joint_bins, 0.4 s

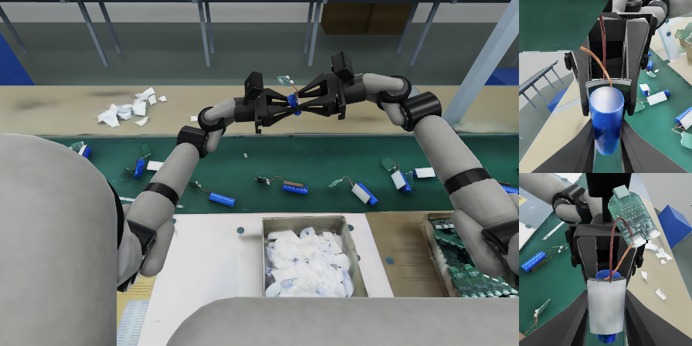R joints -22 24 -9 -95 10 -12 -79, 582 -31 230, 6 96 -27, 87 8 48, 28. L joints -21 15 -14 -80 16 -27 -71, 593 -17 210, 8 -100 3, -88 -8 -47, 19. Torso joints 560. Base. Camera 63 60 529, 70 0 -71, 0 -100 0

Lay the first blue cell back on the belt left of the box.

130 132 132 126 135 127 124 62 127 125 125 127 128 128 128 0 128 128 128 128
